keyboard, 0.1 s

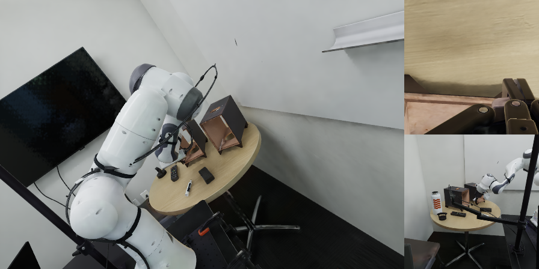R -438 486 1098, -7 87 48, -100 -4 -8, 4. Camera 579, -22 34 92, 84 54 0

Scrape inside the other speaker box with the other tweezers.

> a1 f2 s1 x4
